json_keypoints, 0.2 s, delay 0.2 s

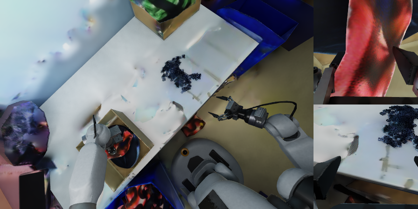R 299 -334 183, 79 22 -57, 26 -97 -2, 98. L 537 273 129, -14 37 -92, -97 13 20, 55. Camera 385 -83 932, 19 -4 -98, -70 -70 -11
{"right": {"points": [204.4, -360.4, 251.6, 284.1, -276.4, 184.5, 314.6, -390.8, 182.1]}, "left": {"points": [553.8, 229.3, 239.7, 500.8, 278.3, 136.8, 573.2, 268.6, 121.9]}}

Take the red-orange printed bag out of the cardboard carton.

{"left": {"points": [553.6, 245.3, 341.7, 521.2, 291.5, 234.4, 554.8, 287.1, 227.9]}}
